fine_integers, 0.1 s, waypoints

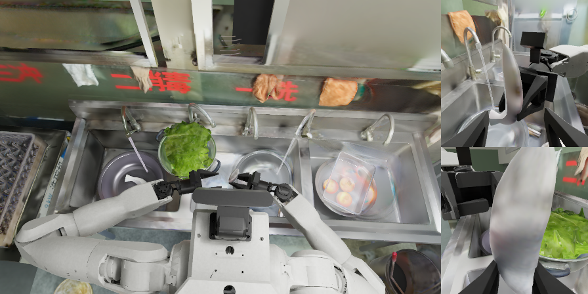R 361 -16 185, 24 97 -1, 97 -24 -1, 29. L 340 45 226, 23 -97 -1, -97 -23 0, 55. Camera -27 22 1310, 43 1 -90, 4 -100 0
36104,-1598,18524,-13954,-10866,-13703,2856,34029,4540,22635,13877,-10895,13763,5499

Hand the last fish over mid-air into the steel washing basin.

35945,-1295,18796,-13889,-10809,-13782,2341,33905,4210,22763,13875,-10923,13948,5571
